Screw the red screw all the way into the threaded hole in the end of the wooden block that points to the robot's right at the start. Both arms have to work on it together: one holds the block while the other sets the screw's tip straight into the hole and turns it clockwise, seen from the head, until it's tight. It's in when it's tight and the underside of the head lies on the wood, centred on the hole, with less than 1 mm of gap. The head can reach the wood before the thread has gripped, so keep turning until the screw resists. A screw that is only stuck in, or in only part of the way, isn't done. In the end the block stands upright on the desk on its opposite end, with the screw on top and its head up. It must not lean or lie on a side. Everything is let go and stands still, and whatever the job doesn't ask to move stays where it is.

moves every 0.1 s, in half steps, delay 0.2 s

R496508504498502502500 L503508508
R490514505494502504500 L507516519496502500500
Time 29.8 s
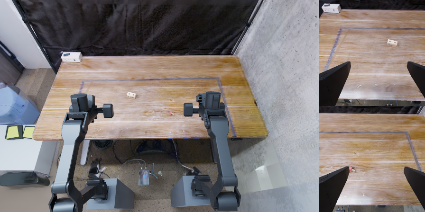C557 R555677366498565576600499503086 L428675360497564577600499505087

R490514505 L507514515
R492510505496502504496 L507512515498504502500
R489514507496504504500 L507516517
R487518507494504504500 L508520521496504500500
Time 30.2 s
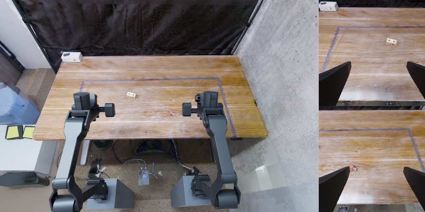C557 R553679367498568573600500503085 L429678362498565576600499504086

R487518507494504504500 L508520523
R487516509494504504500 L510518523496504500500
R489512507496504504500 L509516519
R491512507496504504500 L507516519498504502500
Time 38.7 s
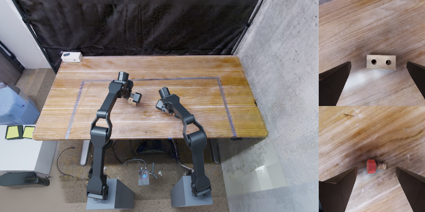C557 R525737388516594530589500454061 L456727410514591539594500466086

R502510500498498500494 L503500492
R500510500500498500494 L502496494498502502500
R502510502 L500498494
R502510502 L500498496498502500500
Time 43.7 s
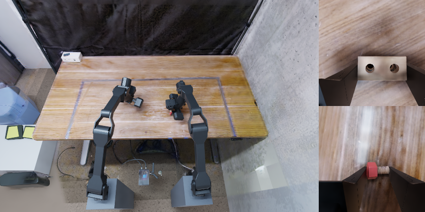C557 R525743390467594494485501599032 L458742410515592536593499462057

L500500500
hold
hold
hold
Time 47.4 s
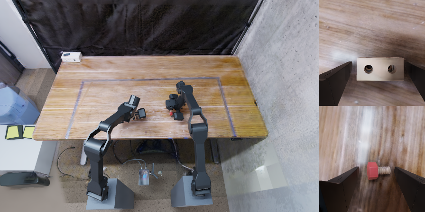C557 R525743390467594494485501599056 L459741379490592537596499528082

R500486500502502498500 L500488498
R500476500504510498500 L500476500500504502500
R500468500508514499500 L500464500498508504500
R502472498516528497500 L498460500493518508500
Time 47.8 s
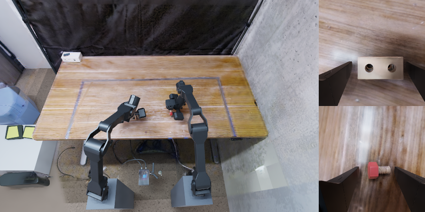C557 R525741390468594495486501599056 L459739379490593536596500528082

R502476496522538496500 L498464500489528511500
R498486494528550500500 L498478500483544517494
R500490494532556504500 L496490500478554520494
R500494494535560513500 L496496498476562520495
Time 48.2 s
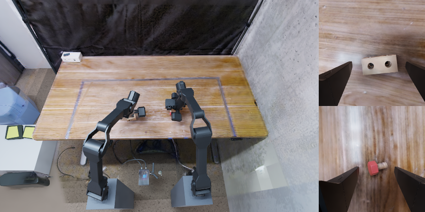C557 R526737389471595512506489599056 L458733379490594533599507513080

R502496494537562519500 L494498498474564520500
R501496492538560527500 L494502498472566520493
R501492492540558533500 L494502498473566518500
R501492492539556541495 L494500500473566514493
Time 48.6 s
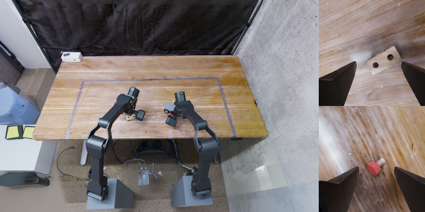C557 R526736387476586545547469583056 L457732378489597521593518468070

R501492492541554545495 L494500498473568512500
R501498490538550553500 L494502498473568508494
R501496490540546559500 L496504498473566506500
R501502492534538557500 L494510498476556504500
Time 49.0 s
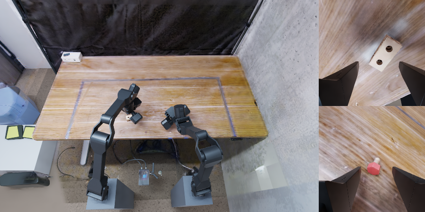C557 R526736386481563575582468548050 L456732378487599508566515427062

R501506492530530551500 L496512500480548502500
R502508494521520534500 L496516500486532501500
R500510494514512523500 L498512500492522501500
R500506498505506510500 L500506498496510502500
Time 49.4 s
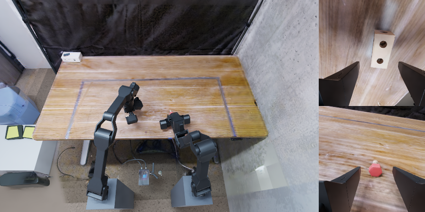C557 R526737384485538591598493519051 L455734378486599497535502406060

L498502500
hold
hold
R498496500
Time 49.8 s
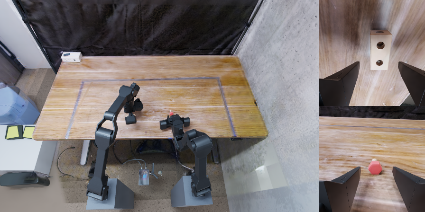C557 R526738384487533593599499515051 L455735377486599495528500404060

hold
hold
hold
hold
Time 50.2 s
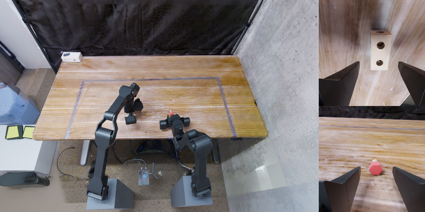C557 R526738384486533593599499515051 L455735377486599495528500404060

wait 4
R500502504502498500500 L500504500
R498506506 L500508500
R500508504 L500508500
R500506506500498500500 L500508500500502500494
R498508506 L498508500500500500494
R498506506500496500500 L500508500
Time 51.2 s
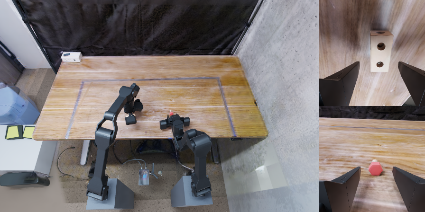C557 R526738385486532594599499515051 L455737377486599496528500404058

R500506506 L500508500
R497506508 L498510500
R498504506 L498506500
R498504506500498500491 L500506500500502500492
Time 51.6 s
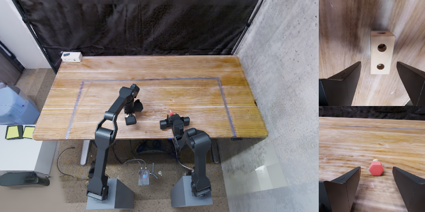C557 R526740386484532593598499518051 L455738377486599496528500404054

R498506506500496500491 L500508500502502500492
R497504508 L500510500
R498506506 L500510500
R500504506 L500506500
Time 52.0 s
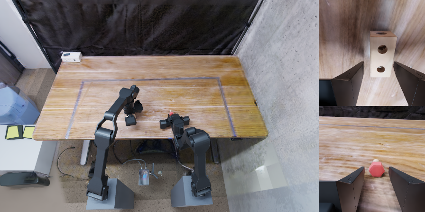C557 R525740387483532593598499519041 L455740377486599496528500404046

R500504506 L500504502
R500502506 L500508500
R498502504500500500470 L500504500500500502469
R498502500500500500470 L500504498498500502469
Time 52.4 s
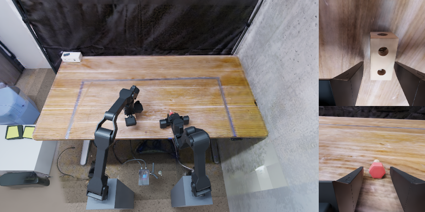C557 R525741388482532593598499519042 L455741377486599497528500404046

R500502500500500500484 L500500500500500500483
R500502500500498500492 L500500500500500500490
R500502500500498500492 L500498500500500500490
R502502500500500500492 L500500500500502500490
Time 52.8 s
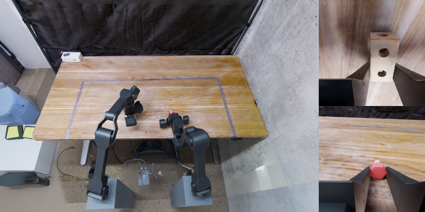C557 R525741388482532593598499519021 L455742377486599496528500404026

hold
hold
hold
hold
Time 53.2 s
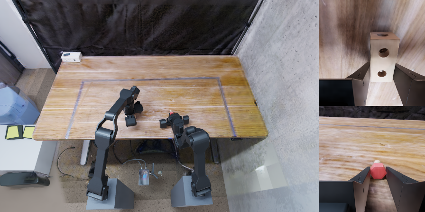C557 R525741389482531593598499519021 L455742377486599496527500404026

R500492498498500498490 L504492500502498498490
R502482496496498496490 L510486499
R507466492493496489490 L524474498511496493490
R511454493489496483490 L538466497519494487490
R517446487482492473490 L565468495532490476490
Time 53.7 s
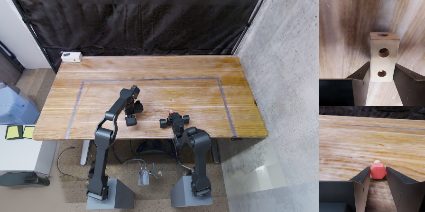C557 R525739388482534592598497520021 L456740377486599498528502404026

R523446484477488462490 L583470494539488469490
R530454478470482451490 L603482492545486457490
R532464474464478445490 L613490489548486450490
R534468473460474443490 L619492489545488441490
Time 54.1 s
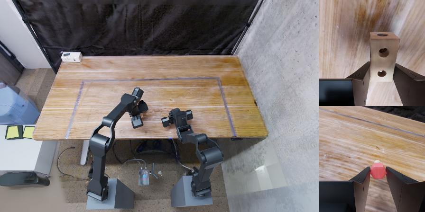C557 R529729385484550585594480529021 L469734376502598520537517409026

R534470473458470445490 L617492487541490439490
R534470473456466450490 L615490489535494435490
R534468473455464454490 L620490485533500432490
R534470471453460458490 L618490485528504430490
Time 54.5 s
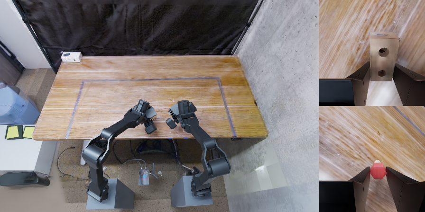C557 R535723380492576564573461555021 L492733374535580549554525420026

R532470470453458462490 L618488485526508428490
R530470472452456468490 L605496486519512435490
R528470472452456472490 L597500486517514441490
R512476475457462481490 L571508489511512457490
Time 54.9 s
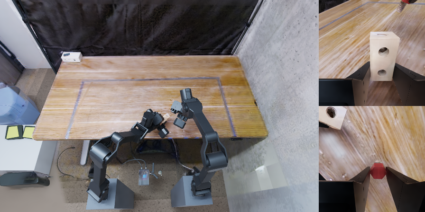C557 R542717375501594535543468584021 L516731372567544560562512422025

R494484479463468485490 L551512494509510467490
R465496485473476492490 L526512498505506482490
R447504488480482494490 L512512499503502492490
R442508491486488497490 L506504498
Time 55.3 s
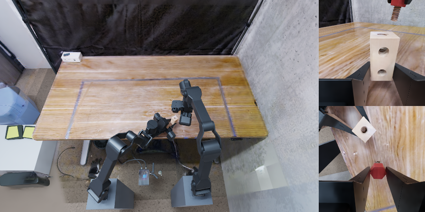C557 R543712370507599508517491598021 L529733370580518557558501419025

R448508494488492497490
R462506497494494500490
R474502496496496500490
R488502497
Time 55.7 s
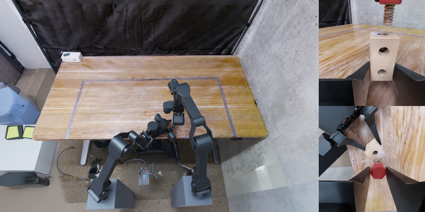C557 R533714369510599499508501600021 L530734370581516557558500418025

hold
hold
hold
hold
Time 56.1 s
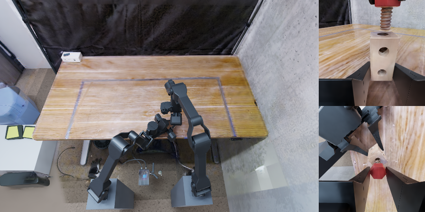C557 R530715368510599497506502600020 L530734370581516557558500418025

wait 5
R498502500
R498506498
R496508498
R498510498
R500510500
R500508500
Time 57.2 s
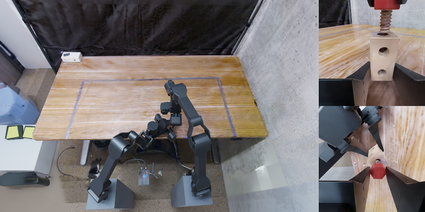C557 R530715368510599497507502600020 L530734370581516557557500418025

R500504502
R502504504
R502502506
R500502506
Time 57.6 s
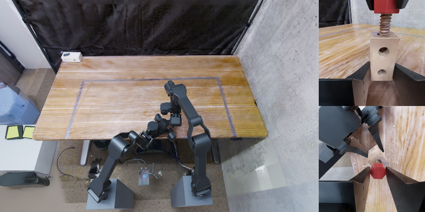C557 R530716368510599498507502600020 L530735370581517557558500418025

R500504502
R500508498
R500508498
R500506500
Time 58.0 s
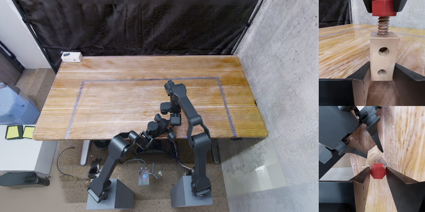C557 R530717369510600497507502600020 L530734370580517557558500418025

R500510500
R500510500
R500508500
R502508500
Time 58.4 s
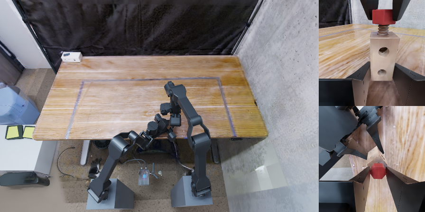C557 R530719368510600497507502600020 L530734370580516557558500418025

R502510500
R500512500
R500508500
R500504500
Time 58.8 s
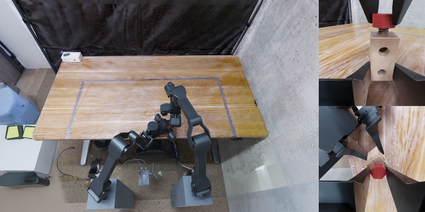C557 R530720368509600498507502600020 L530735370580517557558500418025

hold
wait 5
R500500500501514508490
R500502500505528512490
R500504500505534514490
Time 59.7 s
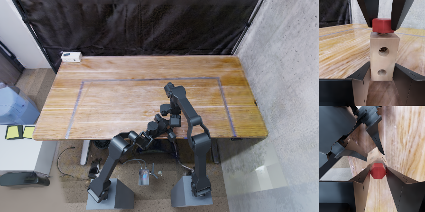C557 R530721368509600497508502600020 L530735370580517557558500418025

R498504500505534514490
R498502500503552510490
R500502500502572506490
R500502500500580504490
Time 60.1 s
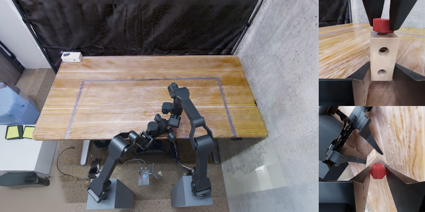C557 R530721368501600500531500595020 L530735370580517557558500418025

R498502500500580504490
R500502498498580502490
R500500500500580504490
R500500500500580504490
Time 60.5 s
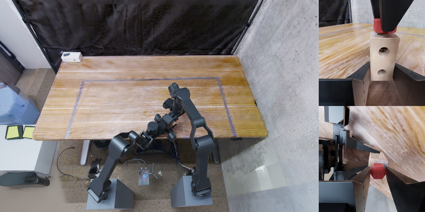C557 R529721368500600501576500565020 L530735370580517557558500418025

R500502498500580504490
R500500500500580504490
R500502500498580504490
R500504498498580504490
